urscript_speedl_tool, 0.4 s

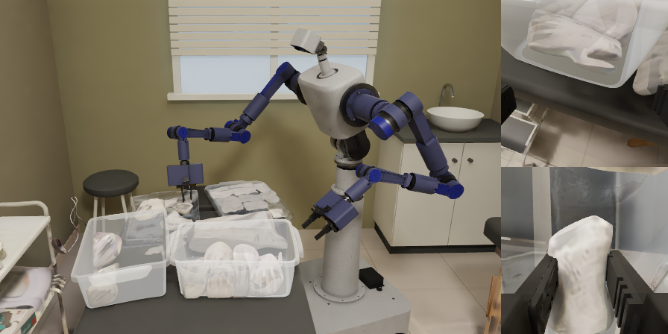R -270 811 1826, 6 97 -24, -99 3 -15, 25. L 206 737 1399, -76 58 -29, -35 1 93, 82. Camera 863, 0 34 94, 100 0 0

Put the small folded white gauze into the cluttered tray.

speedl(in_tool([-0.001, -0.001, 0.002, 0.00, 0.01, 0.01]), a=5) # right
rq_move(120) # right
speedl(in_tool([0.000, 0.000, 0.000, 0.00, 0.00, 0.00]), a=5) # left
rq_move(0) # left
